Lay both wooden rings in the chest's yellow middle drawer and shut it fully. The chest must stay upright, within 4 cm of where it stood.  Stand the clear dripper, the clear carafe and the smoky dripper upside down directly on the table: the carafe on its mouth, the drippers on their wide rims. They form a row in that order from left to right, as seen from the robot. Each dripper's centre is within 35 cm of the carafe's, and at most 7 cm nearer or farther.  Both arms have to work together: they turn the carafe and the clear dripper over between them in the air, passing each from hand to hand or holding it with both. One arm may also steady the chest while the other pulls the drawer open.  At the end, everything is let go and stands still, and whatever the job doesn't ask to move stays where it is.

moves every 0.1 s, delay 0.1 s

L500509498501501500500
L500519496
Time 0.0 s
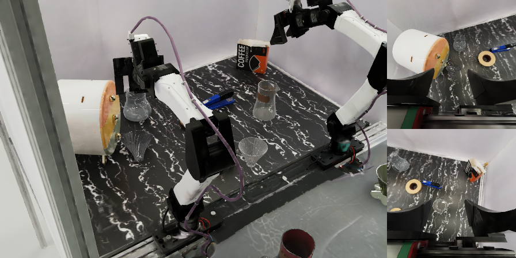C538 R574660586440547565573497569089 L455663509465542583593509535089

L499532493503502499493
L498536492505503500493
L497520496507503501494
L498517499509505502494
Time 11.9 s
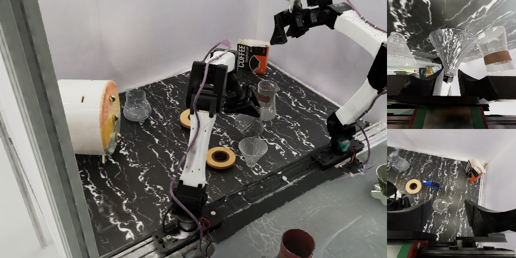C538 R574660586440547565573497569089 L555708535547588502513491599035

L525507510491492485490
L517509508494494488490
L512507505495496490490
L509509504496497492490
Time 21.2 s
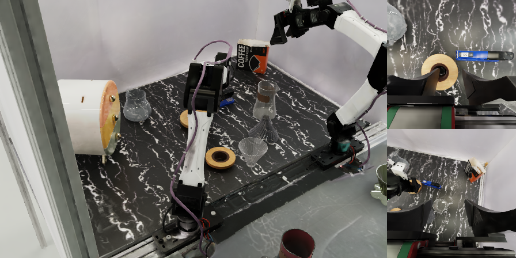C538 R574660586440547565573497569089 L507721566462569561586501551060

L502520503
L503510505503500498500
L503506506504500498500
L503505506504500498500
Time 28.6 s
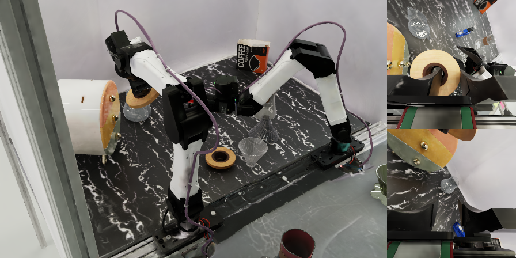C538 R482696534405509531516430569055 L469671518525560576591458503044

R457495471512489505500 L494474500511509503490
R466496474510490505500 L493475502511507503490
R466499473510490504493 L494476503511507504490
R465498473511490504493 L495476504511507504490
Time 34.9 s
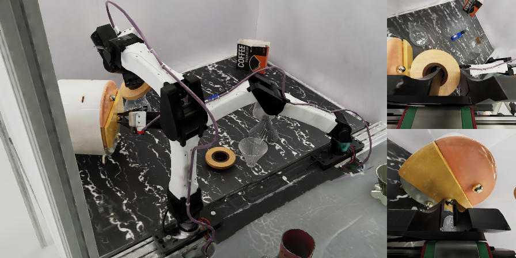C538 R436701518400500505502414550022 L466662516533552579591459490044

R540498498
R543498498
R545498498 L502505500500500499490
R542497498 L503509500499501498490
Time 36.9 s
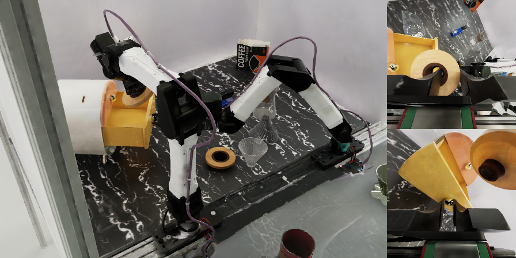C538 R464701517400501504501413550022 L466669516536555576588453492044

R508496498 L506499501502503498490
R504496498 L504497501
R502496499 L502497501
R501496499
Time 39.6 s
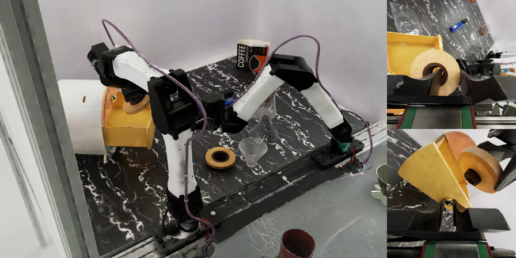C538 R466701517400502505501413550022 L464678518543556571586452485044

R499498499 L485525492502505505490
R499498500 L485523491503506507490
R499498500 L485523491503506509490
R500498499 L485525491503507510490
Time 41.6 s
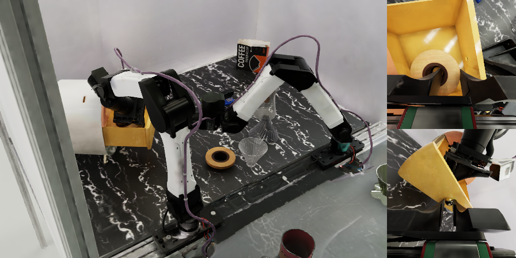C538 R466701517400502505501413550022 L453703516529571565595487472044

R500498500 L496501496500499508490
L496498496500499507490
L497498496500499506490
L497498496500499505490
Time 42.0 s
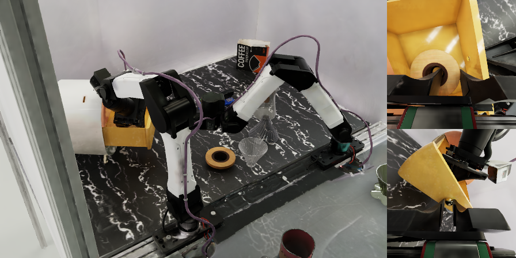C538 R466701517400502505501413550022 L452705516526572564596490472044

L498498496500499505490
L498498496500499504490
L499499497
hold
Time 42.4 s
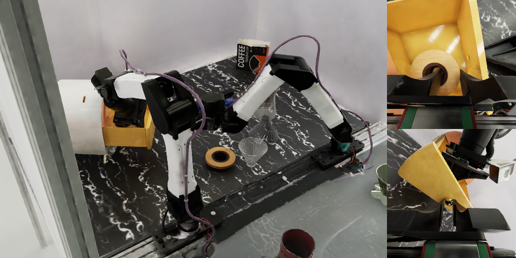C538 R466701517400502505501413550022 L452704515523573565596494473044

L499502500
L500502500
hold
hold
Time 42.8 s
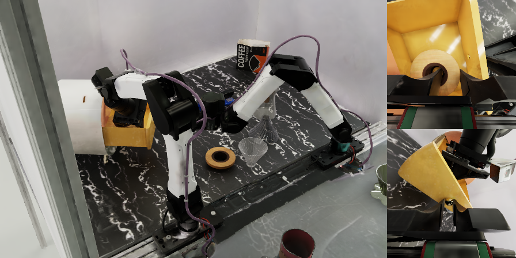C538 R466701517400502505501413550022 L452704514522573565596495473044

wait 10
R500499500500500501529 L501501500500500499514
R500499500500500501529 L501501500500500499513
R500499500501500500526 L500501500500500499513
R500513500502500495500
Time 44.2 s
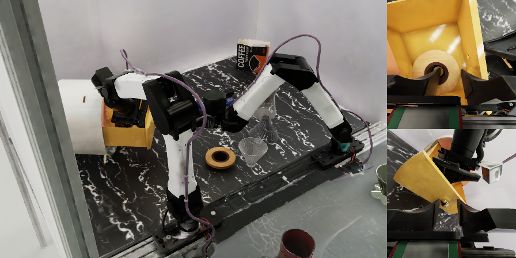C538 R466695516400495505507415552049 L452704514522573565596495473054

R499527501503501491500
R498535501503501489500
R498535501503500489500
R507534500503500489500 L501488500
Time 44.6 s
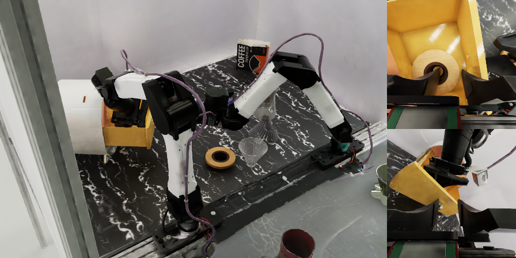C538 R467691516400492505510415552050 L452704514522573565596495473055

R515531500502500490500 L501476500
R525527510498499493500 L502464500
R531518521495497496500 L504457499
R527500534490495501500 L512458496
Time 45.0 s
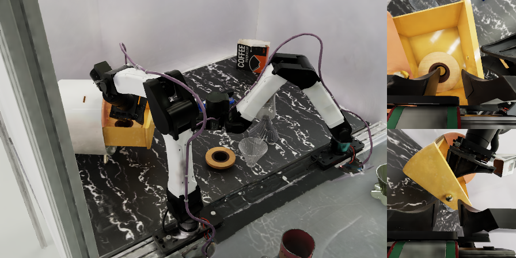C538 R471703516400503504500414551050 L450698516521572566596496473055

R520482545486494506500 L518460493498500498500
R513475545485494509500 L521464491498500497500
R511480534486493508500 L532470487498504498500
R510488520488491505500 L541474484499507499500
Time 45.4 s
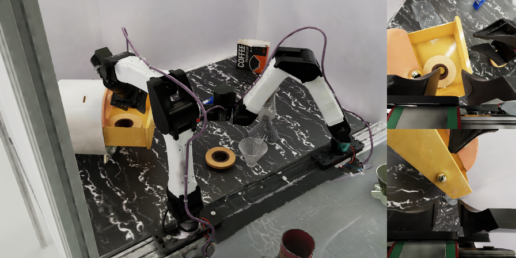C538 R477703531400502504500419559050 L453688517523572565596496471055

R509492513489491504500 L546478483500510499500
R509492513490492503500 L550484482501513499500
R510491516491493504500 L550494480500515499500
R510491518492494503500 L551502479499517499500
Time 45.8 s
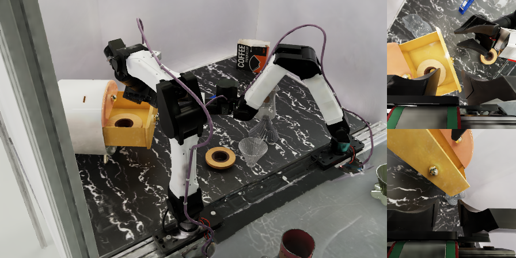C538 R478703536400500497498425566050 L466682514529571564592497461055

R510491517492495503500 L552506480500518499500
R509492514493495503500 L551507480501518499500
R509493513493495503500 L549507480502517499500
R508494512494495502500 L547509483502517500500
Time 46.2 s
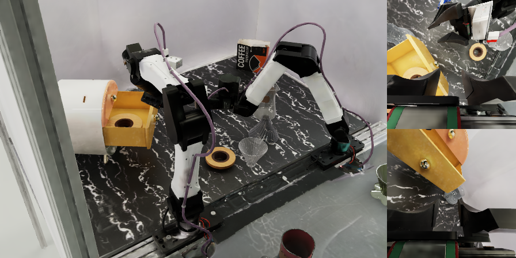C538 R480702541400498494497429571050 L481685510541572556584496445055

R508496512494496502500 L546511485503517500500
R508497512494496501500 L544514487503517500500
R507497510495497501500 L542517488504516500500
R507499510495497501500 L540517489505515500500
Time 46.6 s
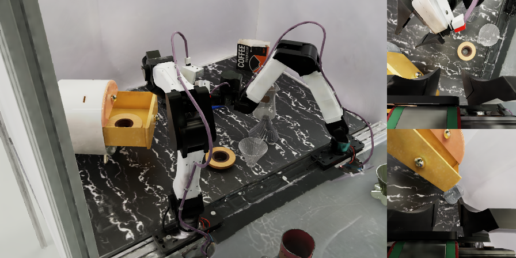C538 R481701544400497492496433574050 L495690506551572548572495431055

R506499509495498501500 L539518490505515500500
R506499509496498501500 L537519491505514500500
R505500508496498500500 L536521492505514500500
R505501508497498500500 L535523493505513500500
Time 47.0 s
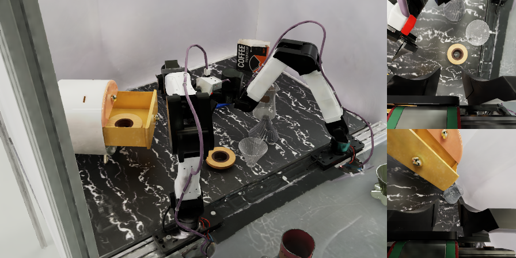C538 R482701546401496490495435576050 L508697502558571539560495420055

R505501508497498500500 L535523493506513500500
R504501507497499500500 L534523495506512500500
R504501507 L531521496506510500500
R503501506 L522514499505507499500
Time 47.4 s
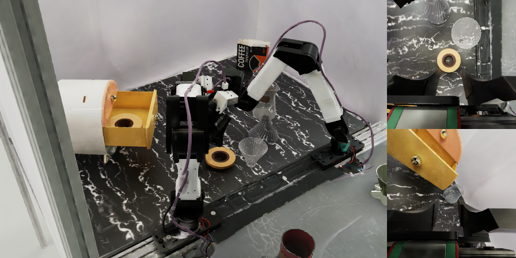C538 R482701547401496489494436576050 L520706498564571531546497411055

R503501506 L514514501504504500500
R503501506 L508515502503501500500
R503501506 L507519500501501500500
R503501505 L506519499
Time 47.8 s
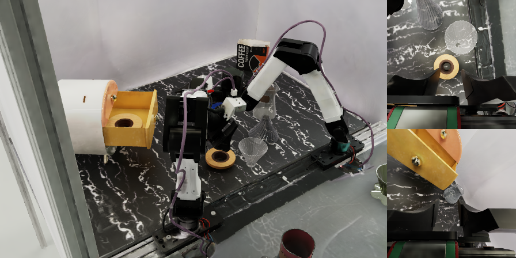C538 R482701547401495489494436577050 L525711498566569529539501408055

R502502503 L504516500
R501502500 L503513501500500500500
R501503499 L503511500
R501503499 L503511499
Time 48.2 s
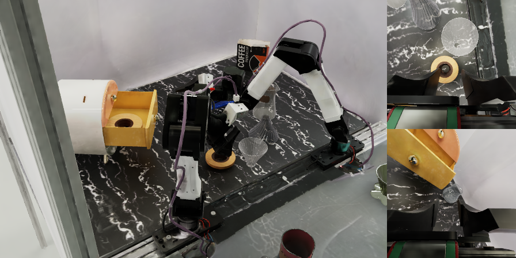C538 R483700549401495489495437577050 L527715498567569528538501407055

R501503500 L503512498
R501503500 L502511498500500501500
R501503500 L501509498
R501503500 L500506498
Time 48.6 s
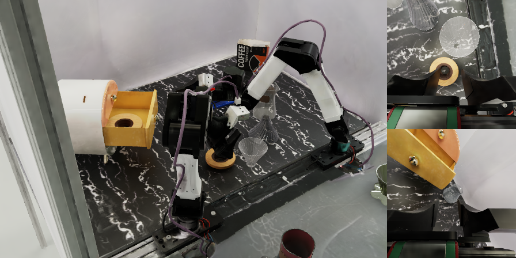C538 R483700549401495489495437578050 L528717498568568527536501407055

R501503500 L499504498
R500502500 L498504498
L498504498
L498504497
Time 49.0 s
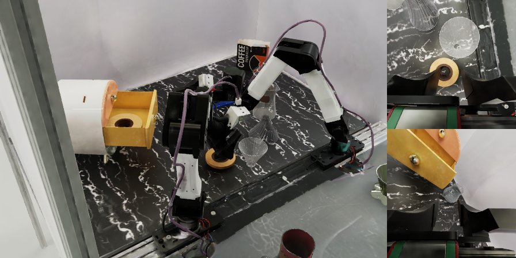C538 R483701548401495489494437578050 L528718498568568528536502407055

L498504498
L498503498
L498501500
L498500501
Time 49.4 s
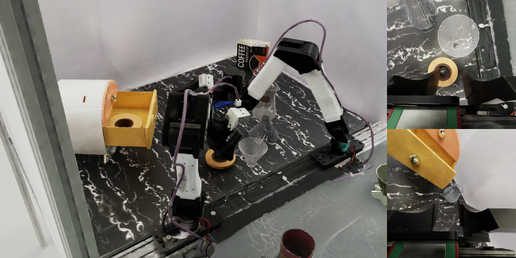C538 R483701548401495489494437578050 L528719497567569527536501407055

hold
hold
hold
hold
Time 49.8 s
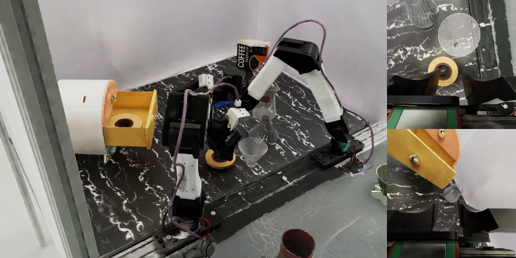C538 R483701548401495489494437578050 L528719498567569527537501407055

L500507499
L501515499
L501522498
L502523499
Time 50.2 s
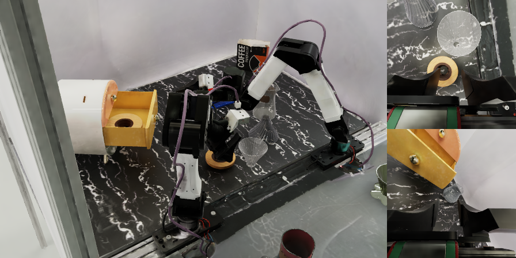C538 R483701548401495489494437578050 L528721497567569528537501407055

L502520501
L501512503
L501509504
L501508503
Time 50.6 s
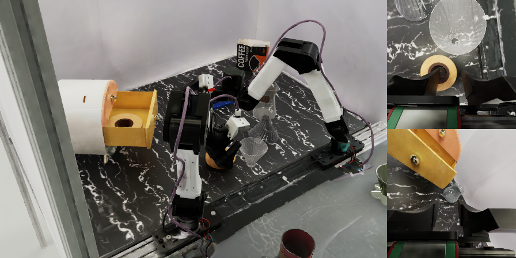C538 R483701548401495489494437578050 L528727496566570527537501407055

L501511501
L501512500
L501512500
L501511500
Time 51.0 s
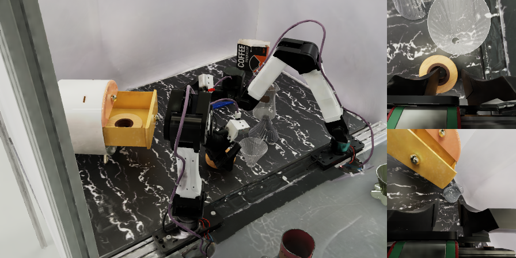C538 R483701548401495489494437578050 L528729496567569528537501407055

L501508500
L501505500
L501502501
L500502501
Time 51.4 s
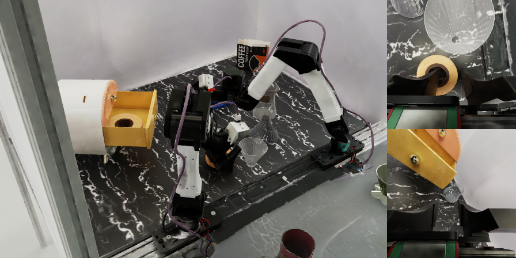C538 R483701548401495489494437578050 L528731496567569528537502407055

L500503500
L500503500
hold
hold
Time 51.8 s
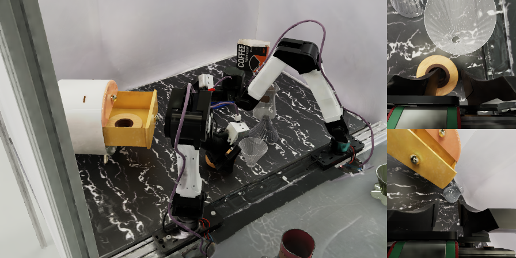C538 R483701548401495489494437578050 L528732496567569528537501407055

L500500500499500499460
L500500499499500499460
L500500499499500499460
L501500497499500500466
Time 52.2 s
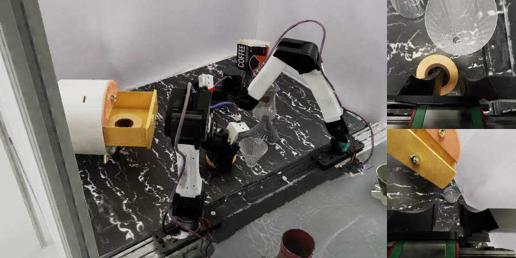C538 R483701548401495489494437578050 L529732497567569528537502407036

L501500497499500500466
L501500498499500500466
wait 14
L499488499
L499476499
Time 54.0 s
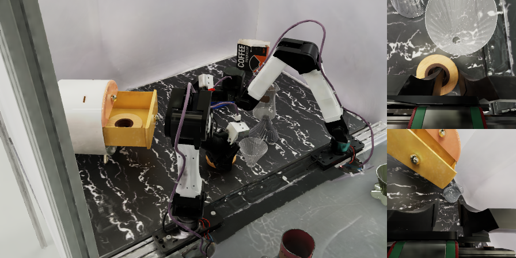C538 R483701548401495489494437578050 L529732496567569528538501407036

L495460502500498499490
L491446511502495497490
L482436518503491495490
L473433519502486493490
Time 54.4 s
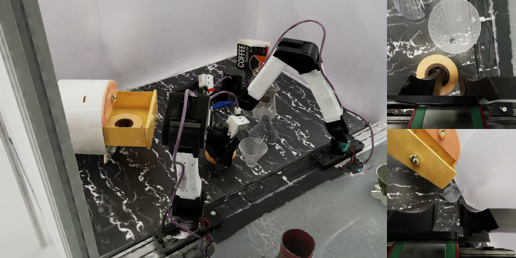C538 R483701548401495489494437578050 L527722495566570527540497408036

L468432517499484491490
L469431514498484490490
L469430514498484488490
L468431513499483488490
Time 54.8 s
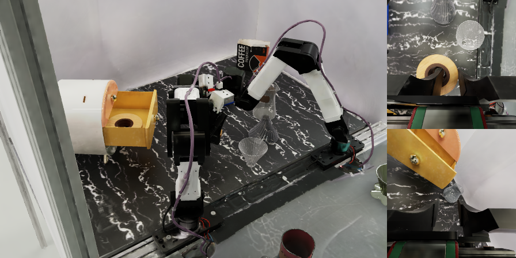C538 R483701548401495489494437578050 L516703500563568538557494418036

L465434513498482487490
L464437514498481487490
L462445517498480486490
L462453518497480485490
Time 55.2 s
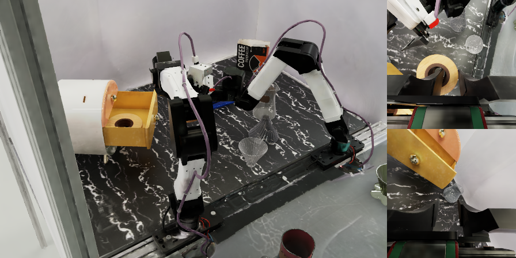C538 R483701548401495489494437578050 L503684504558564551573486434036

L462462518498480486490
L463466519499480487490
L473474516501486490490
L471478518502485490490
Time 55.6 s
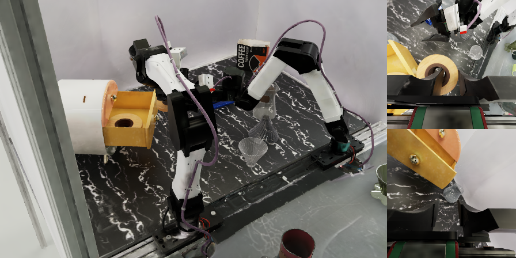C538 R483701548401495489494437578050 L490675508552561560585473454036

L466480520502484490490
L471483519503487492490
L469486520504487493490
L472489520505488494490
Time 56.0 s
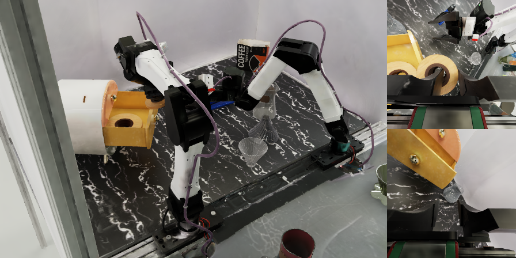C538 R483701548401495489494437578050 L482673510547561564588463471036

L469489521506487495490
L473488521508491498490
L476488521508492499490
L477487520509494500490
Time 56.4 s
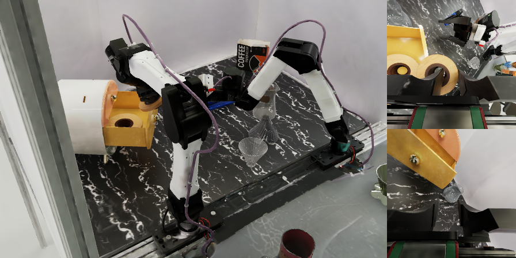C538 R483701548401495489494437578050 L476674511542560568588456484036

L476487520508494501490
L476488519509494501490
L478488518509495502490
L479489517508495502490
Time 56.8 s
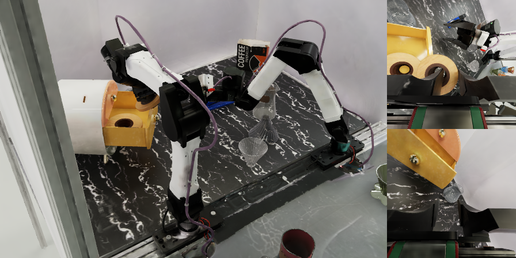C538 R483701548401495489494437578050 L473674513540559570588453491036

L479490516508495502490
L478491516507495502490
L480490515508497504490
L482490514508498505490
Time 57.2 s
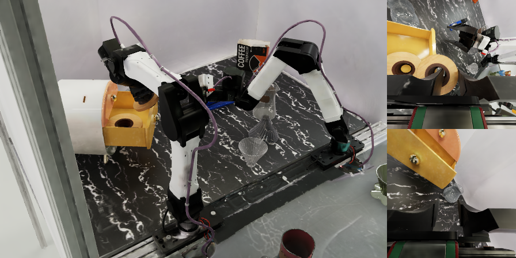C538 R483701548401495489494437578050 L471674514538559571586450495036

L484489514509499505490
L485489513509500506490
L485489513509500506490
L486489512508500506490
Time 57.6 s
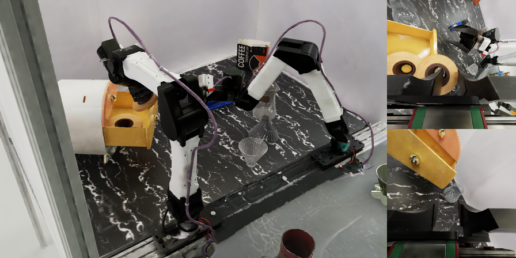C538 R483701548401495489494437578050 L470674515537559572586450496036

L487490511508500505490
L491491509506501504490
L495495506504501503490
L499497503503502501490
